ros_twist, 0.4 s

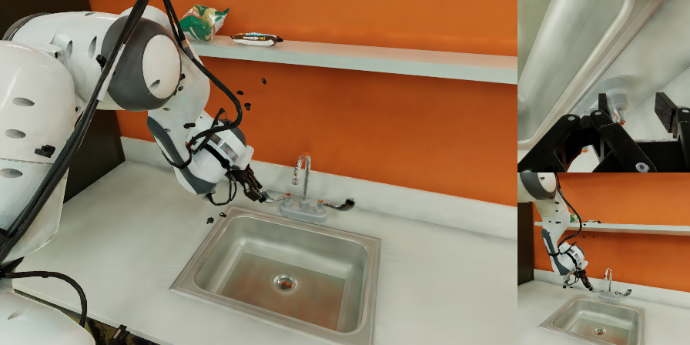R 696 -55 200, 40 -40 -82, 83 54 15, 50. Camera -86 -334 786, 80 29 -53, 34 -94 0

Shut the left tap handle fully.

twist: {linear: {x: 0.059, y: 0.011, z: -0.001}, angular: {x: 0.08, y: -0.07, z: -0.14}}
gripper: {position: 0.050}
